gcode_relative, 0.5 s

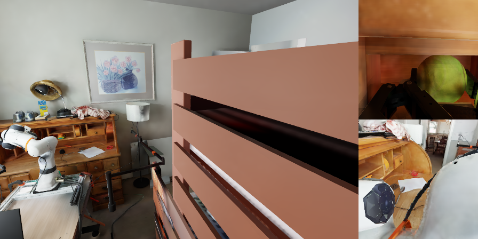R 767 475 284, 93 30 -21, -31 95 -1, 64. Camera -1668 -699 1016, 92 -27 -28, -28 -96 0

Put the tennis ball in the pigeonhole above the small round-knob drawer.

G91 G1 X0.2 Y0.5 Z-0.1 A0.0 B0.0 C0.0 S23.5
